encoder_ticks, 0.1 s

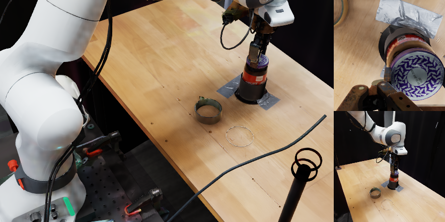R joints 10 33 0 -96 -1 130 67, 669 109 135, -2 1 -100, 85 53 -1, 65. Camera -93 -676 973, 35 61 -71, 87 -49 1
2157,2425,2043,957,2040,3525,2805,65

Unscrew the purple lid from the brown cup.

2157,2418,2045,940,2030,3546,2804,88
